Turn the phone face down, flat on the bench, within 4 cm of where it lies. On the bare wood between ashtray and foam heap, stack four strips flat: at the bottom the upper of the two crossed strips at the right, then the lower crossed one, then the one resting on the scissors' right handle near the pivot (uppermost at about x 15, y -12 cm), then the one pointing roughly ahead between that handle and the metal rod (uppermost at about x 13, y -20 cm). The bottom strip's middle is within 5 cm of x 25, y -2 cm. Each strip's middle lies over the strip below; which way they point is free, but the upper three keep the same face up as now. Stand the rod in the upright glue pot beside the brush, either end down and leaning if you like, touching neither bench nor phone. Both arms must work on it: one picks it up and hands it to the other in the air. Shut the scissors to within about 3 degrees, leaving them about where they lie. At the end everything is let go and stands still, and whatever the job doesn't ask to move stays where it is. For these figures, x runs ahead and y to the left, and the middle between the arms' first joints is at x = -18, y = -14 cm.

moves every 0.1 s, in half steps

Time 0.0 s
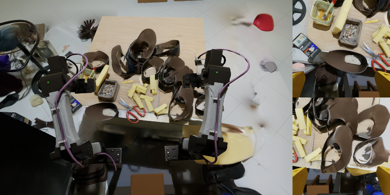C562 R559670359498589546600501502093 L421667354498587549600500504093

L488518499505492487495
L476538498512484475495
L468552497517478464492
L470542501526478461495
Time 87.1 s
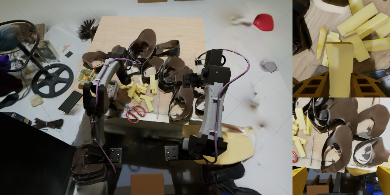C562 R559670359498589546600501501093 L466718394513599510546503411023

L500514476488512505500
L500514478488510503500
L500516478488508503500
L502514480488506503500
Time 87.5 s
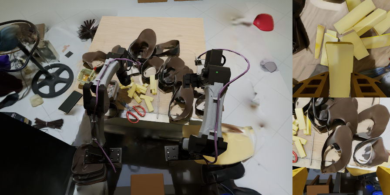C562 R559670359498589546600501501093 L466719392512599507543501410023

L503510486492504501500
L501504492
hold
hold
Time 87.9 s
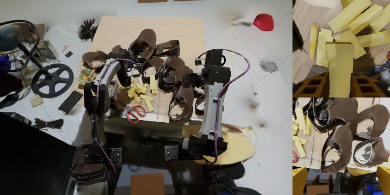C562 R559670359498589546600501501093 L466720391512599504541499409023

hold
L495506529
L487516555500500500500
L489518551
L486538538
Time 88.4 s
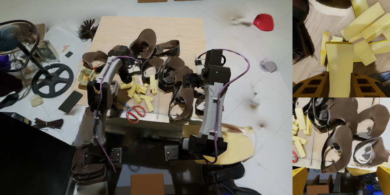C562 R559670359498589546600501501093 L467721398512599506540501408023

L480546522494498503500
L486556519
L487570515
L491564513
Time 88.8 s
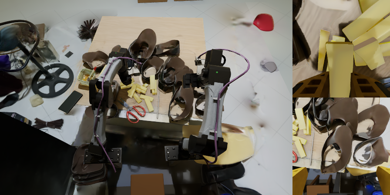C562 R559670359498589546600501501093 L466729399511599502540497408023

L491560513
L492542517506498499500
L492534517506498499500
L491528513
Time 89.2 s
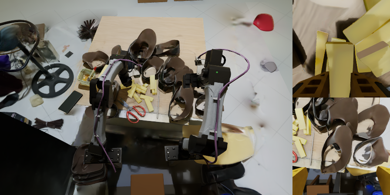C562 R559670359498589546600501501093 L466733399511599502540498408023

L491524511
L491524509502498500514
L491522507502498500513
L491522507500496500508
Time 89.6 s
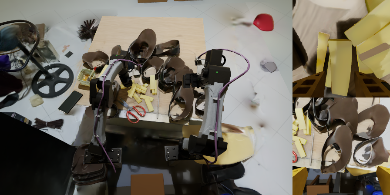C562 R559670359498589546600501501093 L466734400511599503540499408035

L490522505
L490518505
L494512503
L498498502
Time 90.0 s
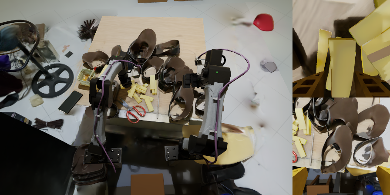C562 R559670359498589546600501501093 L464736400511599503541498409035

L502486502
L502476500
L502468500
L502434500
L504400496
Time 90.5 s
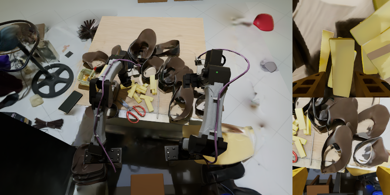C562 R559670359498589546600501501093 L464734401511599504541499409035

L509396485500490500500
L513414467496484500500
L524446441494468501500
L536446436498454498500
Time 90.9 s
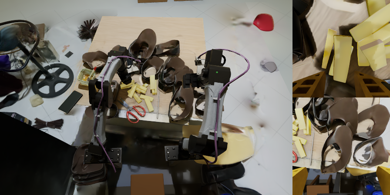C562 R559670359498589546600501501093 L465727399511599503549497413035

L548446435506448497500
L554440457516446496500
L551444469522444496500
L546452475522440496500
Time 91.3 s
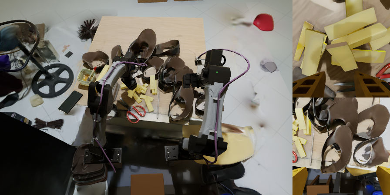C562 R559670359498589546600501501093 L472725388509600504567497425035

L544458476520440496505
L544458476522440496505
L546456475522440496505
L546456473522440494500
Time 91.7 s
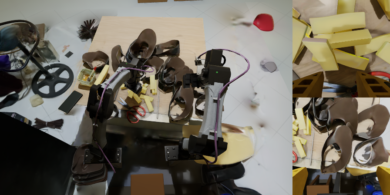C562 R559670359498589546600501501093 L479727381506600507583500444041

L546454475523438494500
L544456474522438494500
L542458474522438494500
L542458474522438494500
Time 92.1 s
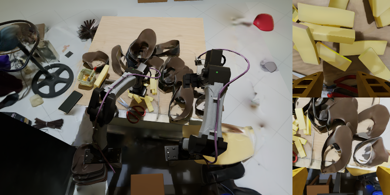C562 R559670359498589546600501501093 L486727374502599512594502467041

L539458472522438494500
L539458472522438494500
L539458472522438494505
L537458470522438494505
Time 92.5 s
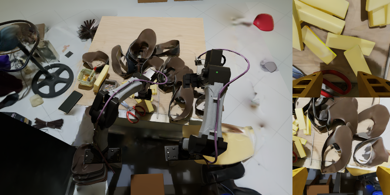C562 R559670359498589546600501501093 L492728368497599516600504492045

L533460471522442494500
L528460475520446494500
L520458480518452496500
L511458491518464496500
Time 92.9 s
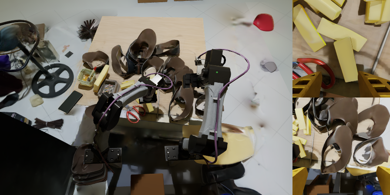C562 R559670359498589546600501501093 L498728363494598519599503513046

L507458493516470496500
L507460493514474497500
L509460491514476499500
L511460487512478499500
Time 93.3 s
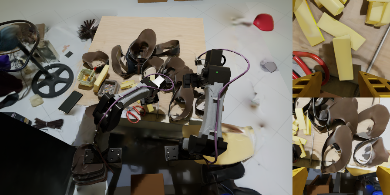C562 R559670359498589546600501501093 L500728362493598520597502524046

L511462487512478499500
L509462487510478501500
L503462492510482501500
L500464496510488501500
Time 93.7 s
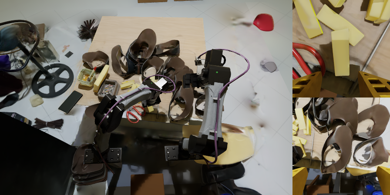C562 R559670359498589546600501501093 L501728360492597521595501531046

L498464502508492501500
L496464502508494501500
L496464502508496503500
L496464502508496503500
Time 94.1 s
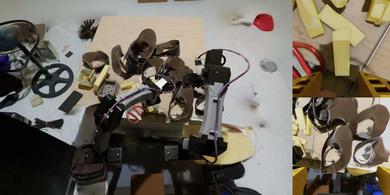C562 R559670359498589546600501501093 L501727360491597522594501533046

L498466502508496501500
L500472500506498499500
L500478500
L500482500
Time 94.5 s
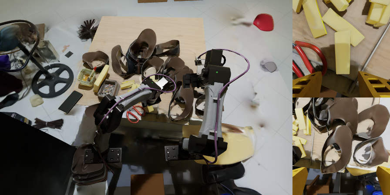C562 R559670359498589546600501501093 L501725360489597523594502534046

L502486502
L502494502
hold
hold
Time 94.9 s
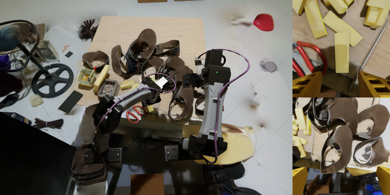C562 R559670359498589546600501501093 L501723360490596524594501534046

hold
L501528510496500498500
L500550516494500497500
L498564520492502497500
L502578516490502497500
L497590510488504499500
L496594502486504501500
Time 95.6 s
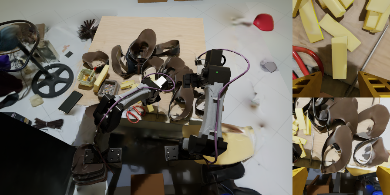C562 R559670359498589546600501501093 L501727363492597524594499535046

L498586500488504501500
L500576500490504499500
L498566500490504501500
L498566498490504501500
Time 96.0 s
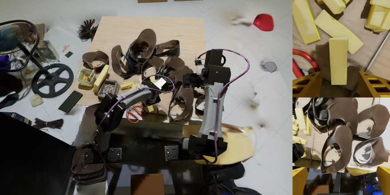C562 R559670359498589546600501501093 L501731363493597524594498535046

L496568498490504501500
L494572497490504501500
L493574495488504503500
L493568495488504503500
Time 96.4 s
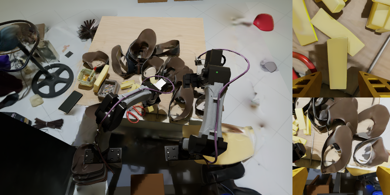C562 R559670359498589546600501501093 L502733363493597524594498535046

L493560495488504503500
L493554493490504503500
L491552493490504503500
L491552493490504503500
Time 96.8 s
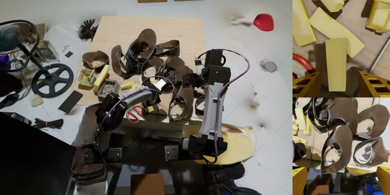C562 R559670359498589546600501501093 L502734363493597524594498535046

L491552493488504503500
L493544495490502503500
L496528496494502501500
L500510498
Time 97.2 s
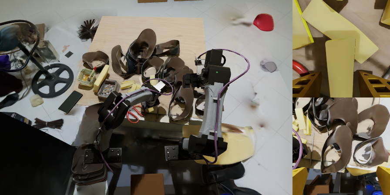C562 R559670359498589546600501501093 L501741363492598520594501534046

hold
L502496502
L500496500
L500496500
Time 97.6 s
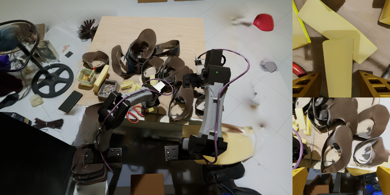C562 R559670359498589546600501501093 L501741363493598520594500533046

L500496500
L500496500
L500496500
L500496500
L500496500
L500496500
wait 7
L500496500500500500495
L500496500500500500495
L500496500500500500492
L500496500500500500492
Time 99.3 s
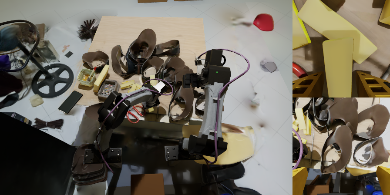C562 R559670359498589546600501501093 L501741363493598520594500533038

L498496500500500500492
L500496500500500500492
L500498500500500500492
L500498500500500500492
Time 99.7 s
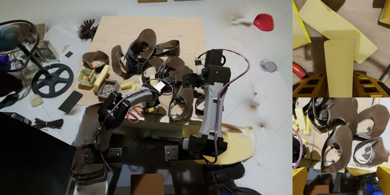C562 R559670359498589546600501501093 L501741363493598520594500533026

L500496500500500500492
L500498500500500500492
L500498500500500500492
L500498502500500500495
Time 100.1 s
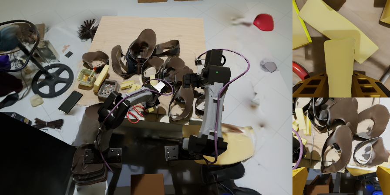C562 R559670359498589546600501501093 L501741362492598520594501533024

L500498502500500500506
L502484502
L502472502
L502444502
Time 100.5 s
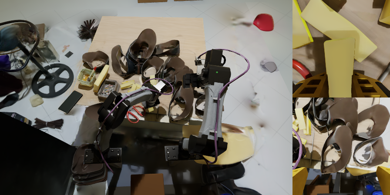C562 R559670359498589546600501501093 L501739363492598519594501533024

L500422502
L500422500
L494428501502504498500
L486440499498508502500
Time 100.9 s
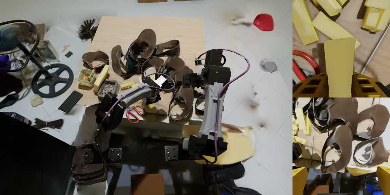C562 R559670359498589546600501501093 L502728364494598521594499533024

L476452504496518504500
L471454515496528502500
L464460522496540502500
L460464526496550502500
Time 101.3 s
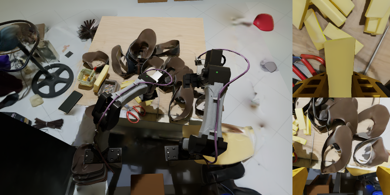C562 R559670359498589546600501501093 L497722366494598520597501523024

L467472527496554500500
L474480523496552500500
L480484522498552498500
L482486522498552498500
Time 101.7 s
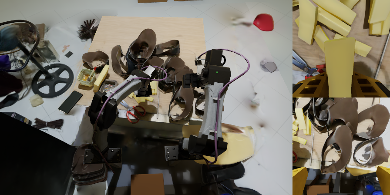C562 R559670359498589546600501501093 L490720370496598518600503501024

L480486524500554496500
L479486528500554496500
L479486530500558496500
L479488530500560496500
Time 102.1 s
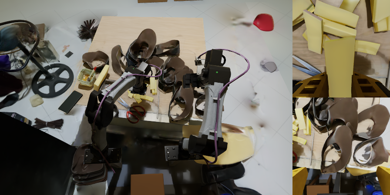C562 R559670359498589546600501501093 L484719374500599516598504479024

L479490532500562496500
L477494532500564496500
R480522500498502500495 L483498528498560496500
R458544500498504500495 L486504523498554496500
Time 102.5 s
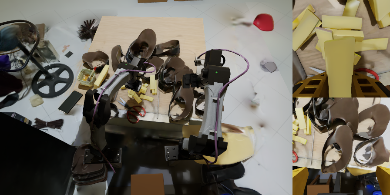C562 R558670359498589545600502501091 L479717379504599516591503458024

R442562500496506500492 L492510519496550496500
R456542504502508498492 L497518512494540499500
R463534512506514497492 L497520514494536499500
R461538514508516497492 L497526514492534499500
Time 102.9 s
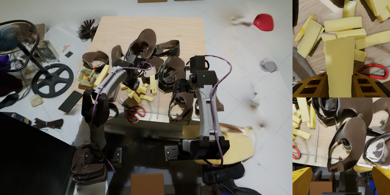C562 R547681358497592540600502503078 L476715382507598516580504441024

R449552511506514497492 L494528517492536499500
R463540510506514497492 L495528515492530497500
R463538514508516499492 L495528513492530497500
R461540516508516499492 L495526515492532497500
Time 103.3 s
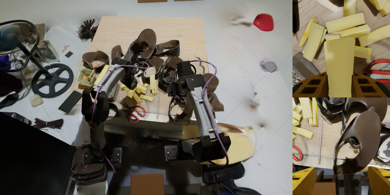C562 R539690357499593538600501501066 L473715384508599514572504431024

R449554511506514499492 L494528517492534497500
R459542512506514499492 L497528514492530497500
R459544514506516499492 L495530513492530497500
R457548516506516497492 L495528513492532497500
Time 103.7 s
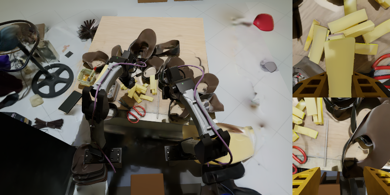C562 R532696357499593538600501499056 L471715386509599512564504424024

R449562515502514498492 L495528515492534497500
R459556514500514496492 L495528513492528497500
R465546515502516498492 L497530508492526497500
R471538515504514498492 L501530506490524497500
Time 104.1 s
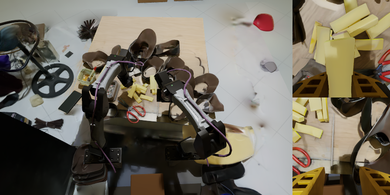C562 R523705357501593536600500495042 L468716388510599511554504416024

R473538511504512498492 L501528506490522497500
R477536508504510498492 L503528508492520497500
R483532508502510496492 L502530504491518495500
R487526507502508496492 L504530504491516495500
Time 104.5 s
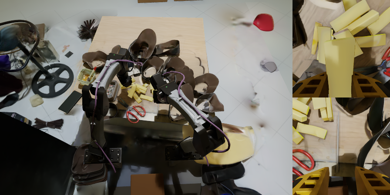C562 R519709358502593536600501493032 L467715389510599510548504412024

R489524507502508496495 L506530503491512495500
R491522507502506496500 L507530505491512495500
R492524505502506496500 L506530503491510495500
R492526503502506496500 L507530505491510495500
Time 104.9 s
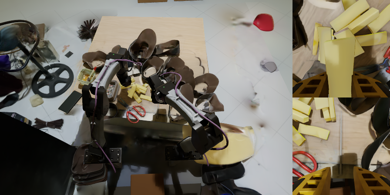C562 R517711358502593536600501491027 L466716390510599509544504410024

R496524502501504494500 L506530503491508495500
R498518502501504494500 L508528503491508495500
R502514504501504494500 L508528501491506495500
R504512504501504494500 L510530501491506495500
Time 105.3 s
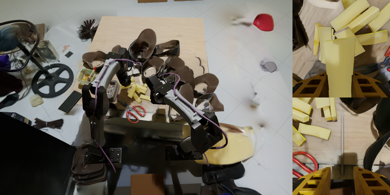C562 R516712358502593536600501491027 L466716390510599508542503409024

R504512502501504494500 L510530501491504495500
R504512502 L508526501491504495500
R504510502 L506514501496502496500
R504506502 L504502502
